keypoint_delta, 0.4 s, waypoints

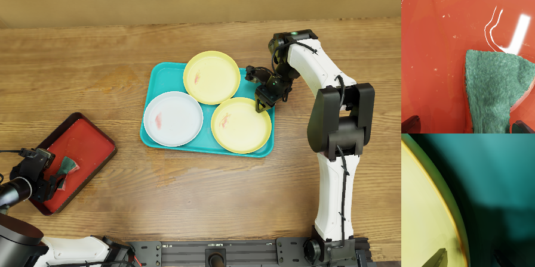R 181 768 352, -24 93 -26, 70 36 62, 24. L -431 749 146, 20 83 53, 91 5 -42, 58. Camera 788, -1 94 33, 100 1 0

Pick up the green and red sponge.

R501502499492497497498502502 L511518503515497489507506495
